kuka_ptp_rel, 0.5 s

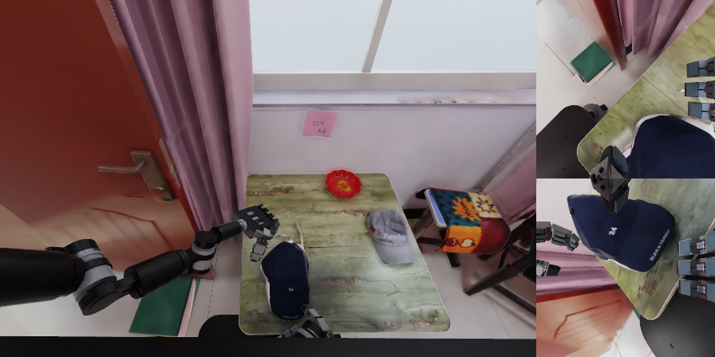R joints 103 -108 -92 -23 149 -52 19, 263 -100 101, 90 41 -14, 36 -52 77, 105, tips -112 -44 143, -152 -163 135, -127 -185 134, -101 -204 127. L joints -111 -83 -57 34 -110 -2 -74, 483 53 185, -39 37 -84, 91 1 -41, 114, tips -111 41 144, -162 176 127, -136 197 129, -110 216 121. Torso joints 35. Base. Camera 43 -2 1088, 66 1 -75, 1 -100 0

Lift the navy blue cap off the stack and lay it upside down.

R: PTP_REL {A1 1.54, A2 0.02, A3 0.00, A4 1.45, A5 0.00, A6 0.03, A7 0.04}
R: GRIP(104.3)
L: PTP_REL {A1 2.01, A2 -12.12, A3 -40.68, A4 -14.58, A5 -9.98, A6 -13.13, A7 52.78}
